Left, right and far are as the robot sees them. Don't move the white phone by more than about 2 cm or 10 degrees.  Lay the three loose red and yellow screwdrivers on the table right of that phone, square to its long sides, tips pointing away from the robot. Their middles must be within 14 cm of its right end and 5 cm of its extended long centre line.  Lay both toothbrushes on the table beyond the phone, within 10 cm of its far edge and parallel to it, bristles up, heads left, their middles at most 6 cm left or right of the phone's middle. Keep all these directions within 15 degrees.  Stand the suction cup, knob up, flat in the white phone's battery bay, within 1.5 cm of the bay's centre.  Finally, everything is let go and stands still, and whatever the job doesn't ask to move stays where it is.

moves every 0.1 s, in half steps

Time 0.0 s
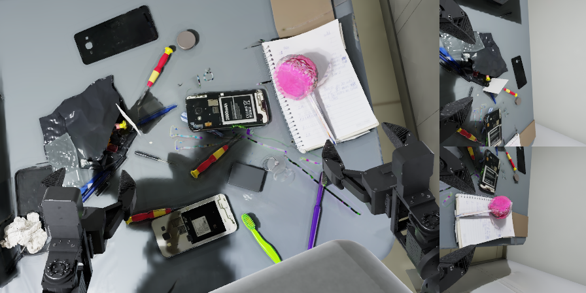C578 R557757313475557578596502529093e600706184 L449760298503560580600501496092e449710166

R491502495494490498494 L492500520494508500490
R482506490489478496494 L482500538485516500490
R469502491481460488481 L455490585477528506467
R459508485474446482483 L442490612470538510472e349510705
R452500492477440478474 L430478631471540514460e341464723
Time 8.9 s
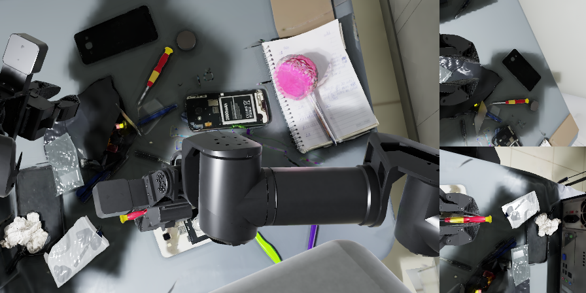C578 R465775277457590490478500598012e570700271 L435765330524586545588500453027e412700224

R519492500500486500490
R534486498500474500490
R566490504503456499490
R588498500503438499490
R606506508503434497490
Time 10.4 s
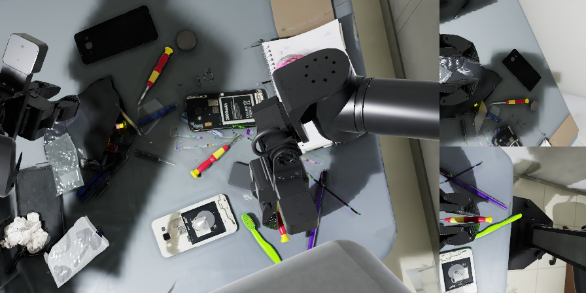C578 R530774273511590457404499473012e591676286 L435765330524586545588500453027e412700224

R541552502501472498490
R520554498501486498490
R507548498
R499532497
R501520496
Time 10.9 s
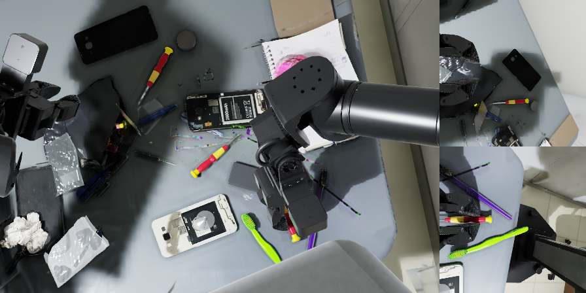C578 R534785273516590459407500464012e585680285 L435765330524586545588500453027e412700224

R499508497500500500515
R501504498500500500515
R501502498499500502512
R499502497498500499505
hold
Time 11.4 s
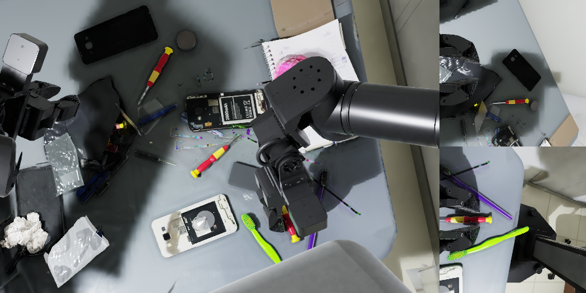C578 R533785273516590459407500464025e585680285 L435765330524586545588500453027e412700224

hold
hold
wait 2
R502474501
R500450500
R502440507511508505500
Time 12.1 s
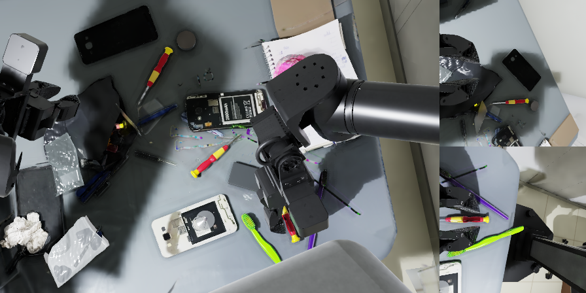C578 R534780272516590459406501466025e590678284 L435765330524586545588500453027e412700224

R506440508520514508500
R520462504536524511500
R524484505550536513500
R530492492551538511500
R527494487550538509500
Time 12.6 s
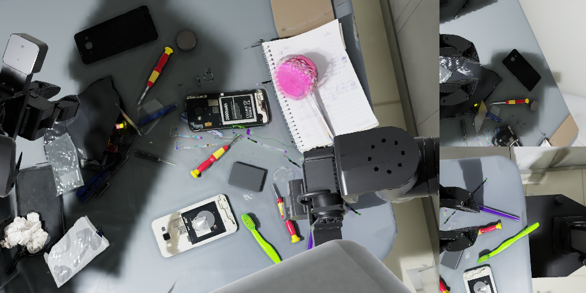C578 R539774277501600498400501495025e615674275 L435765330524586545588500453027e412700224

R528496484547536502500
R529498480547536498500e520562441
R518510476532526497500e501560456
R513524473516516496500
R505516491509508499500
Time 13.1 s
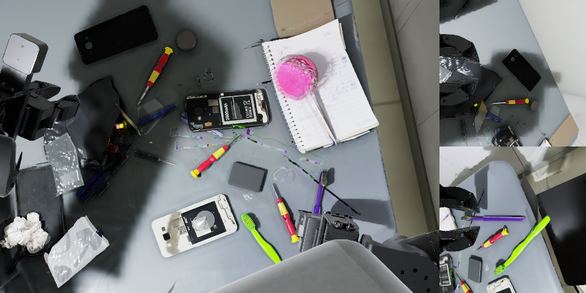C578 R545775276506595530402500520025e620684264 L435765330524586545588500453027e412700224

R502508492
hold
hold
hold
R500520500
R500538500
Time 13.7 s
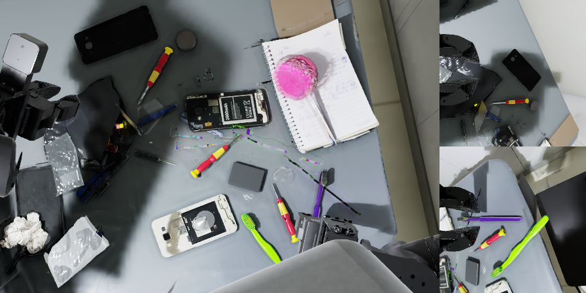C578 R545777276506595530402500521025e619686263 L435765330524586545588500453027e412700224

R501544498
R501542498
R501532498
R501522496
R501510498498500499481
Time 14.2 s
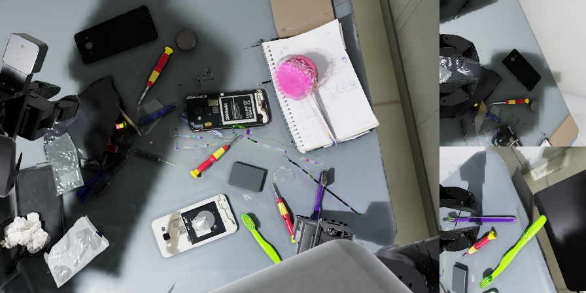C578 R545786275507595530402500521023e617689262 L435765330524586545588500453027e412700224

R500504500498500499481
R497500503500500500487
R496498505
R499484504
R499468504
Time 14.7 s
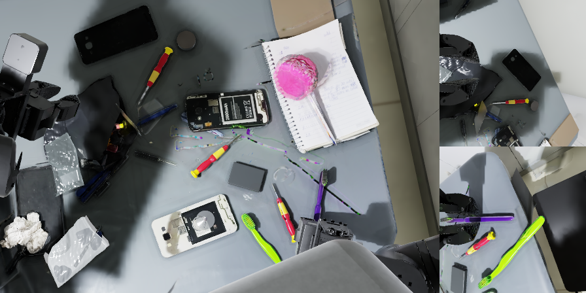C578 R545785275507595529402501521010e617689263 L435765330524586545588500453027e412700224

R499450504
R499438504
R496458505
R496484505
hold
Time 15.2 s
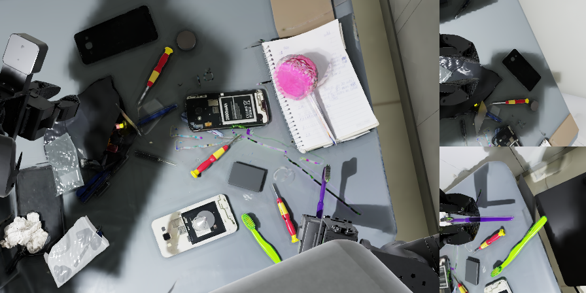C578 R545776275507595529402500521010e619685264 L435765330524586545588500453027e412700224

hold
hold
R488492505502488501490
R477484507502476501490
R455488511500456500490
R438494517500442500490
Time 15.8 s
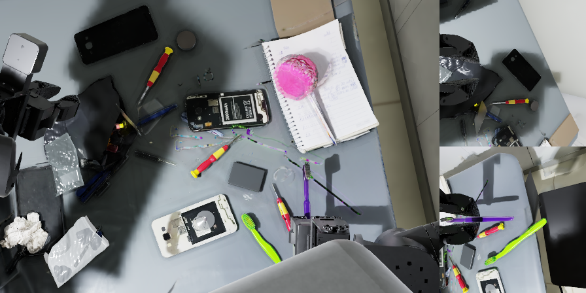C578 R538774276499595530400500496010e617682268 L435765330524586545588500453027e412700224

R432496523502438501490
R432496523502436501490
R432498525502436501490
R431498527502436501490
R432496525502436501490e444470546
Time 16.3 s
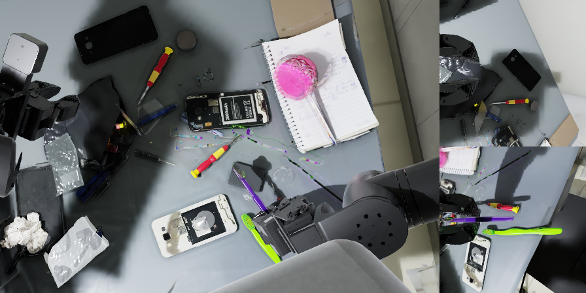C578 R520774279481596523421499439010e606673281 L435765330524586545588500453027e412700224

R432496525503436499491e439472542
R429496526502438501491
R427496526504436501490
R429496526504436501491
R430498522502436501491
